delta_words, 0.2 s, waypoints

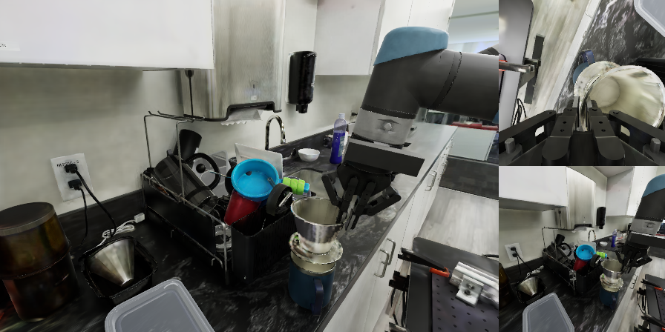R 177 239 377, -15 99 5, -93 -16 33, 6. Camera 588, 0 34 94, 100 0 0

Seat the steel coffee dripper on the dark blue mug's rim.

R down 9 near 1 tipaway 0 close 6
